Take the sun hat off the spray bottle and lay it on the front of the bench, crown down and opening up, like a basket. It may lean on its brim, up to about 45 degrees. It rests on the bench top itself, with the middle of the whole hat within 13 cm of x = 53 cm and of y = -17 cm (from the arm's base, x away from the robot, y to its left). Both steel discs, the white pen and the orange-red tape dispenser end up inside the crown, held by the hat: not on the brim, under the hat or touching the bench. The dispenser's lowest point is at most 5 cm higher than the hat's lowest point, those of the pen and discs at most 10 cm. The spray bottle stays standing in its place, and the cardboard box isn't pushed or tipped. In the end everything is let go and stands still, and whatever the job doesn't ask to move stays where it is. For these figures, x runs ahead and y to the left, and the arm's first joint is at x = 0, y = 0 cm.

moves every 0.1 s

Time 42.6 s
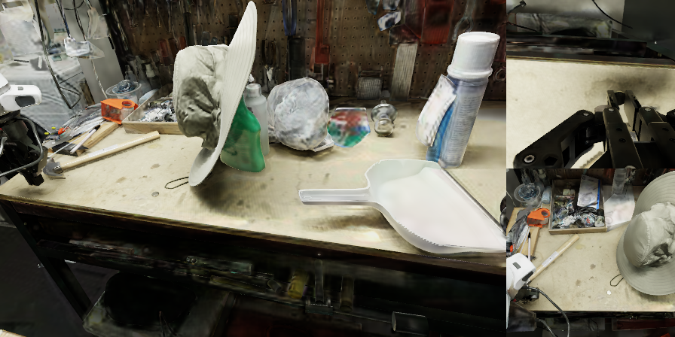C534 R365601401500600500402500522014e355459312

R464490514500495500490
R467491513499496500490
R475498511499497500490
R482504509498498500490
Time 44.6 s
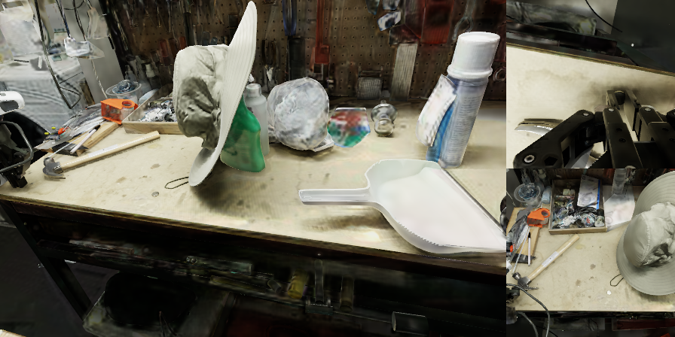C534 R351605406499600500401499511014e354461321

hold
hold
hold
hold
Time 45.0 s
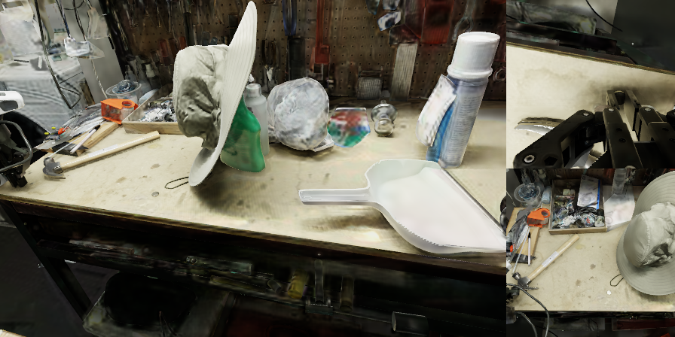C534 R351605407500600500401500512014e354461321

R501500499500499500516
R501500499500499500516
R501500499500499500516
R501500499500499500509
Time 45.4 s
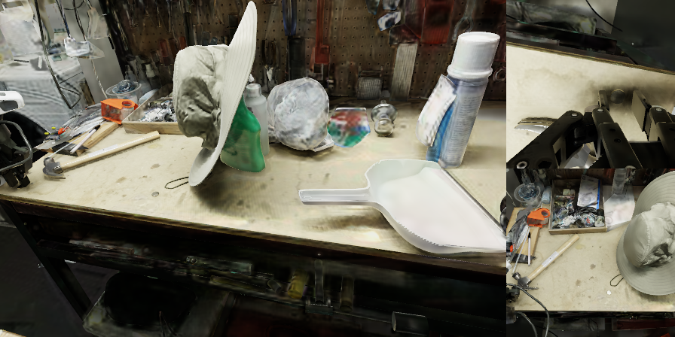C534 R351605407500600500401500512030e354461321

hold
hold
hold
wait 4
R510486497500507500500
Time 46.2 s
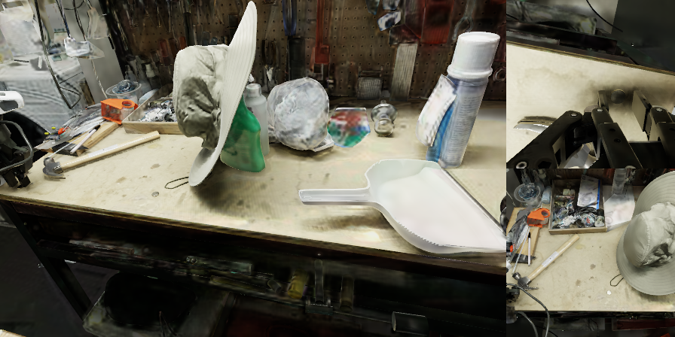C534 R351605407500600500401500511030e355461320

R518472496500515500500
R532470493500520500500
R541471489500523500500
R541478487500522500500
